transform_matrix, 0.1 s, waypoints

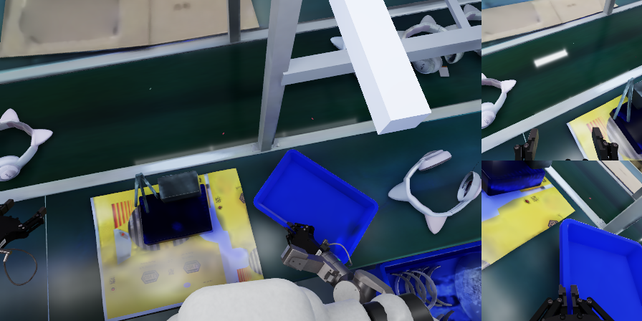R 236 -175 60, 78 35 -53, 60 -65 46, 5. L 366 429 281, 74 -34 -57, -42 -91 -1, 70. Camera 107 -9 1072, 32 -7 -94, -20 -98 0
right matrix: 0.186 0.604 0.775 0.236 0.674 -0.653 0.346 -0.175 0.715 0.458 -0.528 0.060; gripper: 0.005
left matrix: 0.518 -0.422 0.744 0.366 -0.247 -0.907 -0.342 0.429 0.819 -0.006 -0.574 0.281; gripper: 0.070

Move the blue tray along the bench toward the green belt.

right matrix: 0.023 0.749 0.662 0.228 0.700 -0.485 0.524 -0.158 0.714 0.451 -0.535 0.058; gripper: 0.000
